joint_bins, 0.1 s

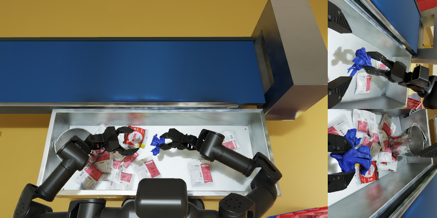R joints -40 -49 61 -118 -45 44 17, 409 6 266, 20 68 -71, 96 -29 0, 39. L joints 1 63 -7 -127 37 34 -44, 386 132 361, 26 -77 -58, -95 -31 -1, 95. Camera 24 -20 1510, 43 1 -90, 0 -100 -1

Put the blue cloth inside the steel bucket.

128 128 128 128 128 128 128 0 119 118 114 132 119 130 130 224
